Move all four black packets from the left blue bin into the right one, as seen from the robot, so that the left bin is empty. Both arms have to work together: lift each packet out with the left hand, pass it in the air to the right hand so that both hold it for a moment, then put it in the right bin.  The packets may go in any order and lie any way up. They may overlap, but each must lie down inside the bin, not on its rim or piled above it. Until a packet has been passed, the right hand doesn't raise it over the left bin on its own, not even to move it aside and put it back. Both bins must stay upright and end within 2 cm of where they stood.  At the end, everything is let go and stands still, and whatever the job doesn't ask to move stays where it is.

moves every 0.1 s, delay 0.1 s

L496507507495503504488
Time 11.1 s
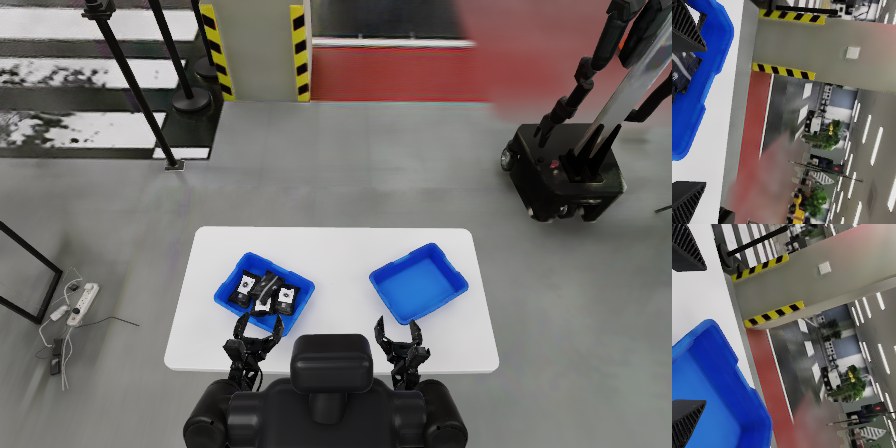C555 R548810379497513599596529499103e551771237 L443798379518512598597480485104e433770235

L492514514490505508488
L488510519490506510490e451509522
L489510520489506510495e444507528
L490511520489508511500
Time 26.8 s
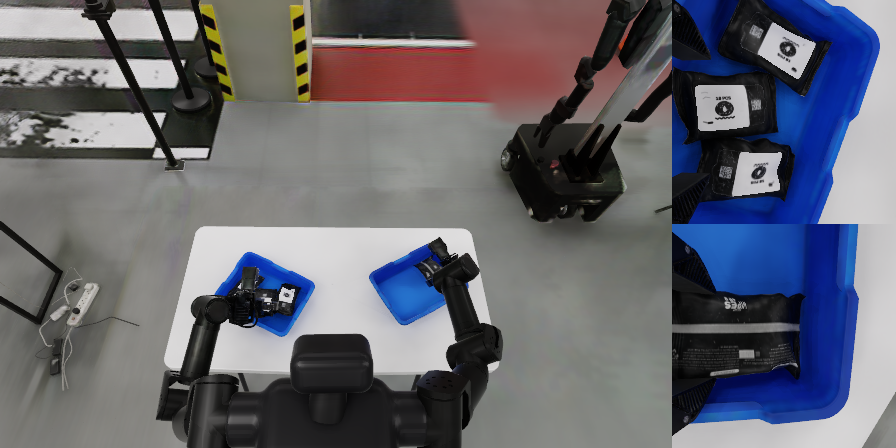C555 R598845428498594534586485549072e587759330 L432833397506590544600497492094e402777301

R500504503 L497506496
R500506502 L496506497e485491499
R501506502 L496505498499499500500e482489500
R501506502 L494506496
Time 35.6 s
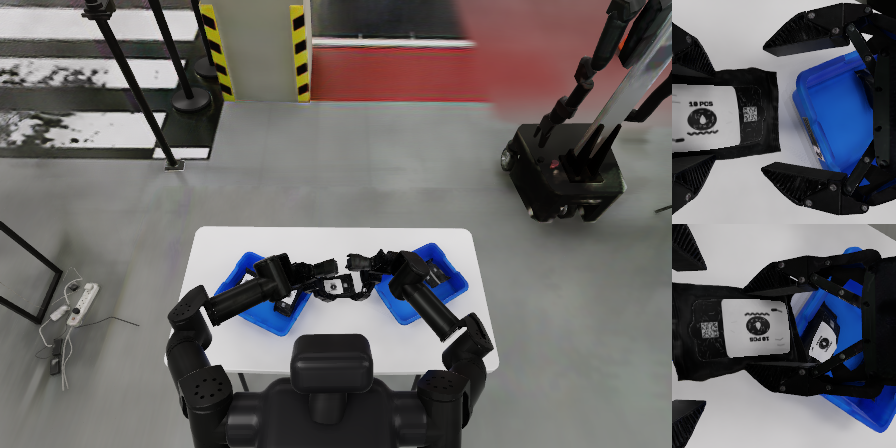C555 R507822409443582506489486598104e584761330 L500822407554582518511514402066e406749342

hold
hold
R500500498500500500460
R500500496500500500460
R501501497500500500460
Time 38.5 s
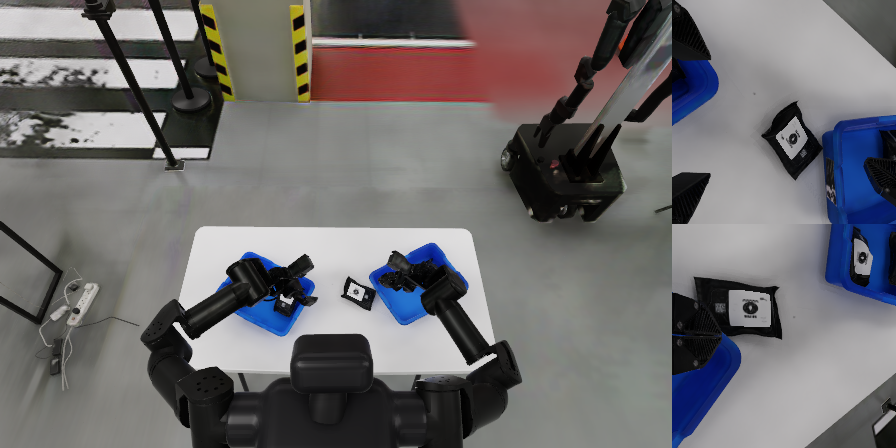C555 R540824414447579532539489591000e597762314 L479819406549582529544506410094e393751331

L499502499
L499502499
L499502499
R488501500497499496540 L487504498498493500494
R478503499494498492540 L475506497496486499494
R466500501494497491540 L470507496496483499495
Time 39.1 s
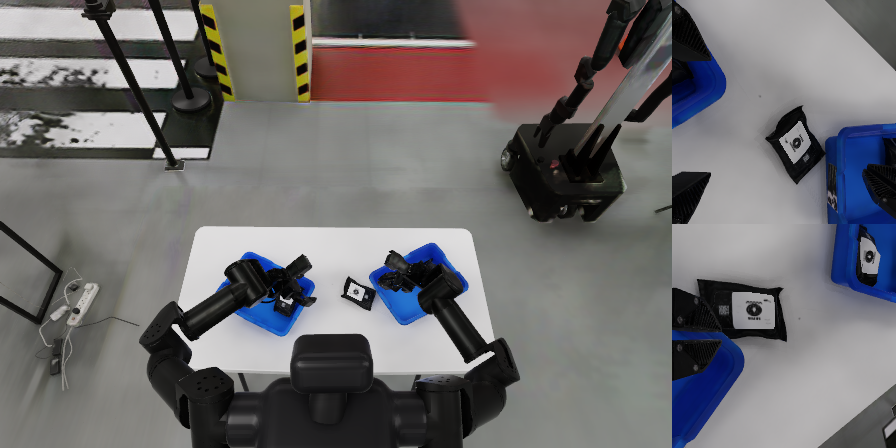C555 R536826413452583527538492592026e594762318 L474820405546583532553503415090e392753328

R467501502494497489540 L469507495496482499500
R467504501493496489540 L470509495495482498500
R470508502493497489540 L470511496495482498500
R476515504493498488533 L471516496495481498500
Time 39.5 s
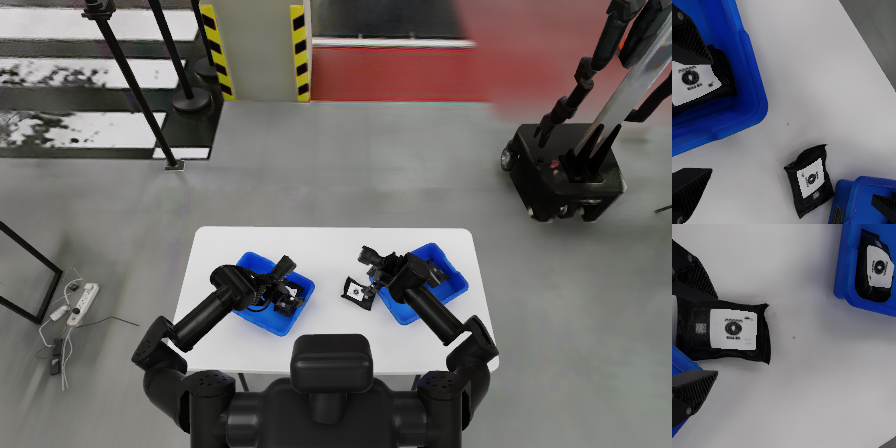C555 R523829413465592517533496594076e582761330 L462823403538584538573497432088e390757321

R479520503493497488520 L472519495495481498500
R486524504494498490509 L478523495495482498500
R491527505495499491500 L482525496496483498500
R497529504497500495500 L487522496496486498500
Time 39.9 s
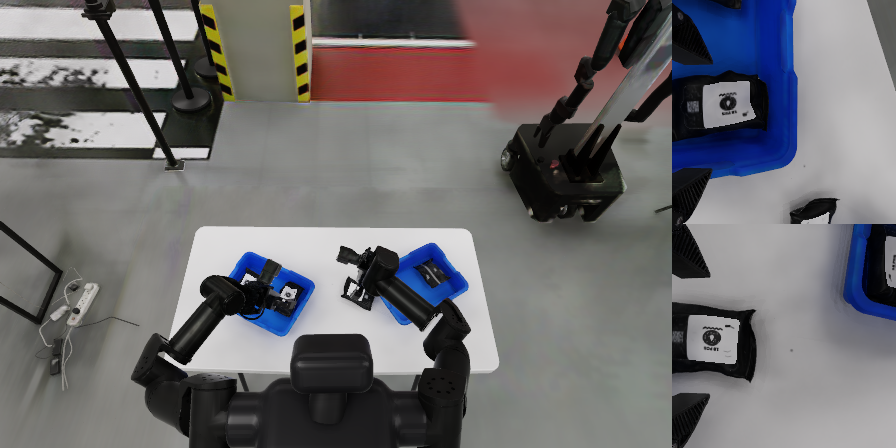C555 R516839414478597507530500595096e569759339 L452831403529586543589492454088e390763314

R497525504 L489518496496489499500
R501519502 L494511499498493499500
R499515500 L498505499499497499500
R499514501
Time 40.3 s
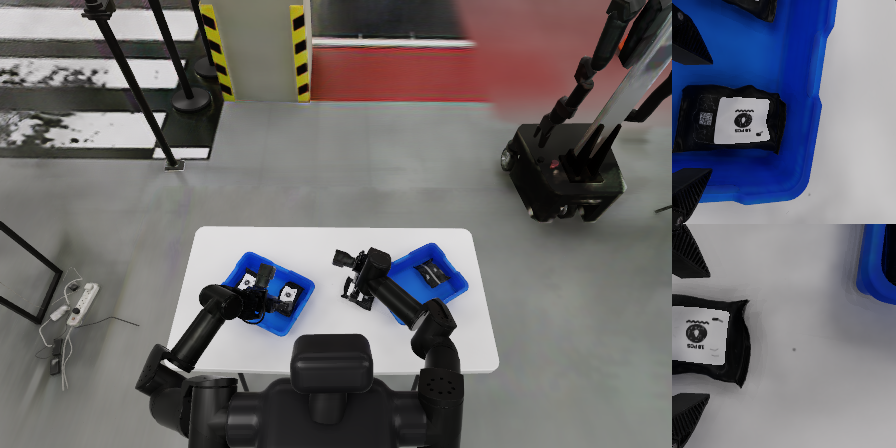C555 R515847416479598507530500595096e562759341 L449836402526587542593490464088e392766311

R499514500
R499511500
R500509500
R500508501
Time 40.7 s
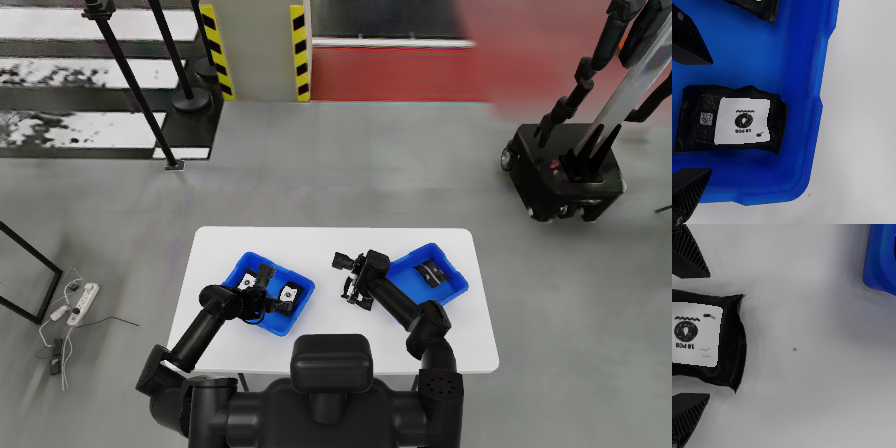C555 R515851416479598507530500595096e559760341 L449836402526587542593490465088e392766311

R499508500
R499507500
R499507500e496495504
R500504500e498495504
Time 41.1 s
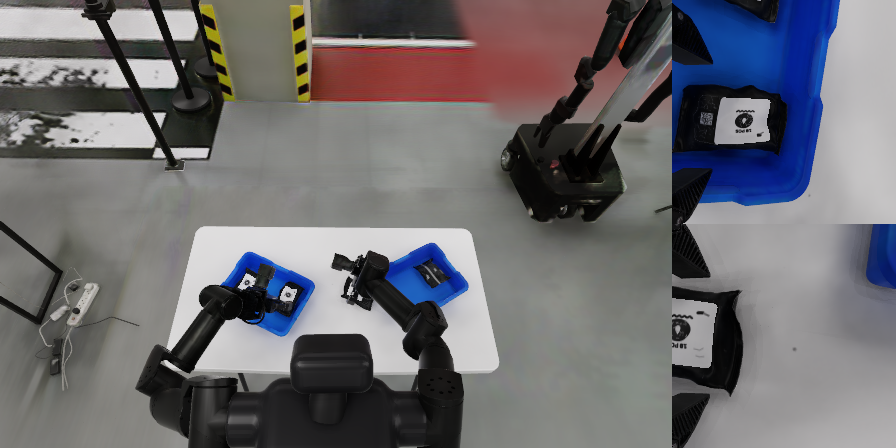C555 R513855415478597506531501595096e557760341 L449836402526587542593490465088e392766311

R504499503
R503499503
R502499502
R501499501
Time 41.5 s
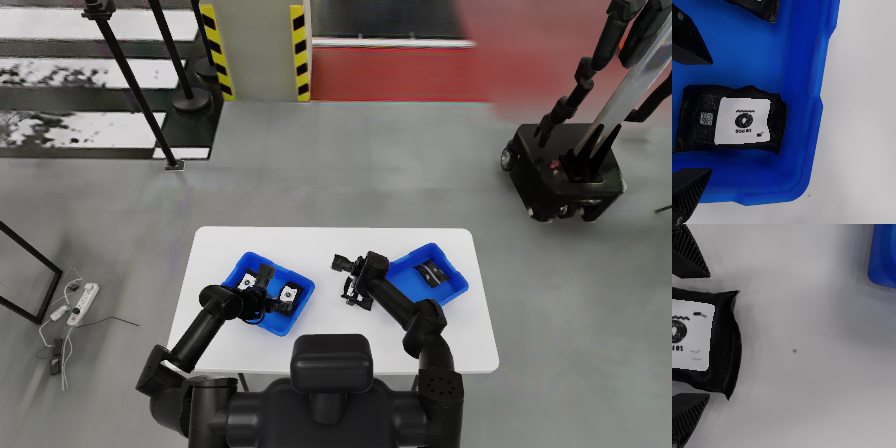C555 R514855416479598506530500595096e557759342 L449836402526587542593490465088e392766311

hold
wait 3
R500500501500500500460
R500500501500500500460
R500500500500499500460
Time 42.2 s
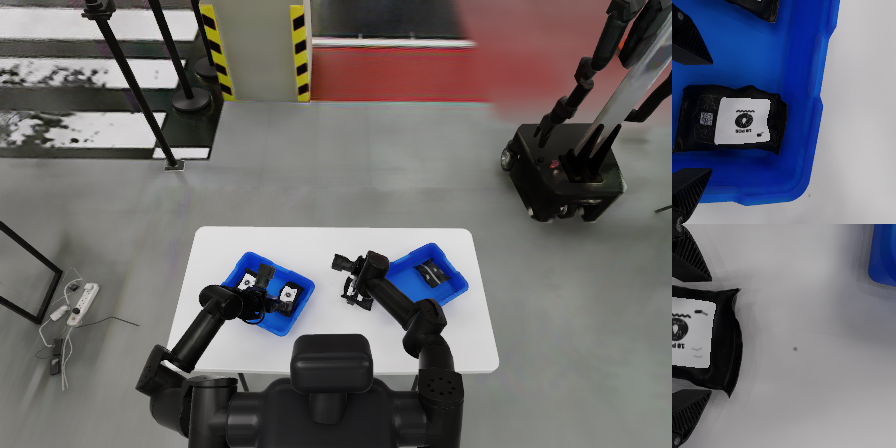C555 R515855416480598507530500595074e557759342 L449836402526587542593490465088e392766311

R500500499500499500460
R500501499500500500460
R500501499500500500460
R500501499500500500460
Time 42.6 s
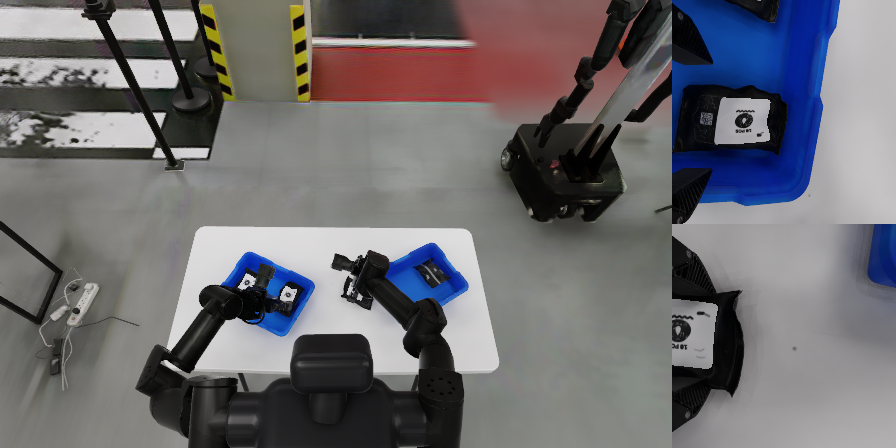C555 R514854417479598507530500595067e558759342 L449836402526587542593490465088e392766311

hold
R494491496
R487480492
R482472493
R483469493
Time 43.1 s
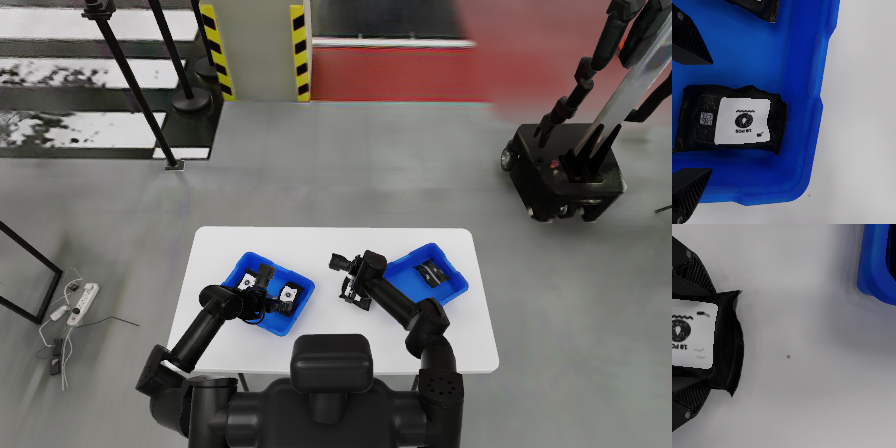C555 R511849413480598506530501595067e560758342 L449836402526587542593490465088e392766311

R488466497
R491463500e509485509
R498463503501501500490e511484509
R503462506502503500490
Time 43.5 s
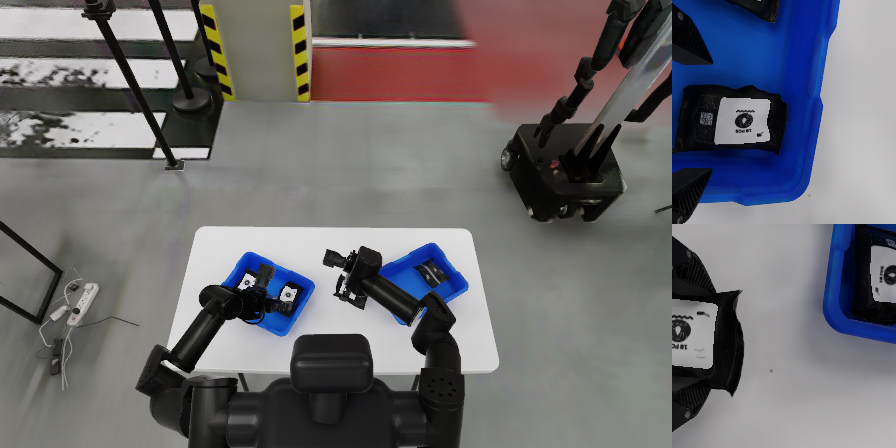C555 R507835411480598506531501595067e564756343 L449836402526587542593490465088e392766311

R513469508502507501490
R521475510502509501490
R529486512501510501490
R530492513502510502490
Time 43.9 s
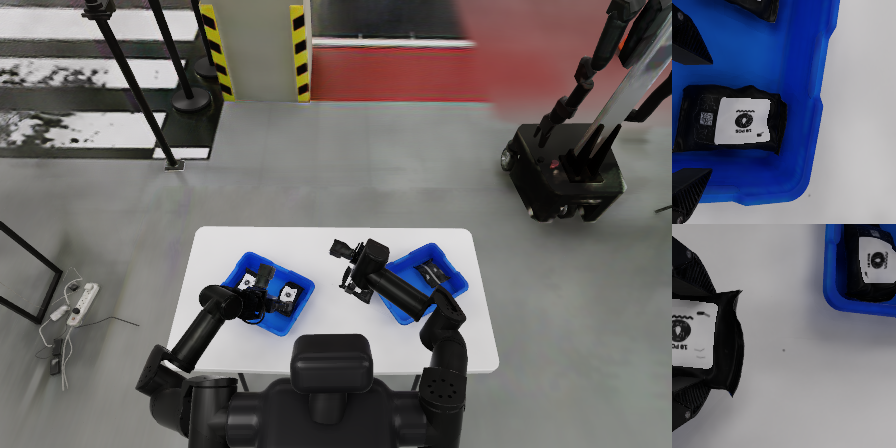C555 R515826414480597510542500591067e569753344 L449836402526587542593490465088e392766311

R533498512501511501490
R532500510501511501490
R532500511501511502490
R534500511501511502490
